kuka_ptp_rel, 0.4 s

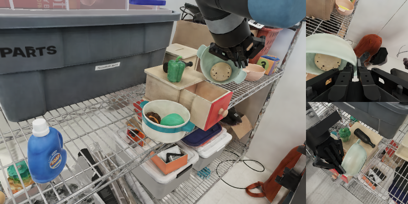R joints -190 -61 106 -139 -137 56, 579 -145 192, -7 -73 -68, -91 -23 34, 6. Camera 360 371 346, 62 -60 -51, -65 -75 9

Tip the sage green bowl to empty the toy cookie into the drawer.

PTP_REL {A1 4.74, A2 4.19, A3 1.59, A4 -3.58, A5 -11.64, A6 7.17}
GRIP(0.0)
